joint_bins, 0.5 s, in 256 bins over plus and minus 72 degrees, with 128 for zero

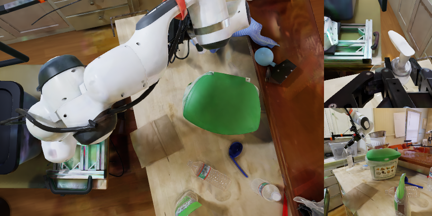R joints 6 17 26 -97 22 66 34, 308 312 263, -81 -1 -59, -1 100 0, 30. Camera 355 -10 1139, 0 8 -100, 100 1 0

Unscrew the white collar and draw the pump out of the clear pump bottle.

128 128 128 128 128 128 128 0
